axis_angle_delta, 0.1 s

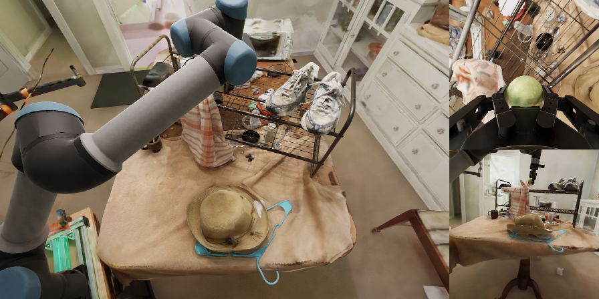R 760 287 387, 6 27 -96, -17 -95 -28, 60. Camera 456 -267 849, 29 51 -81, 87 -49 -1

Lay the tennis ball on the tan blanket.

position: -1.1 -2.8 0.3; rotation: -0.03 -0.81 -0.59 4.2; gripper: 2.0
